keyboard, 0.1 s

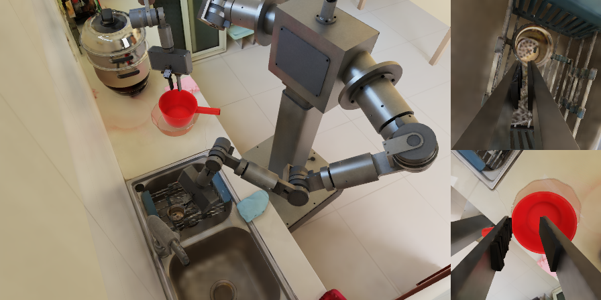R -207 958 1034, 6 98 -16, -93 12 35, 29. L -151 1198 616, -38 93 -3, -63 -24 74, 6. Base. Camera 1228, 0 80 59, 100 0 0

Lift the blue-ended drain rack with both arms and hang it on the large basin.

R> x1 L> d20 f3 w5 k3 e3 x1
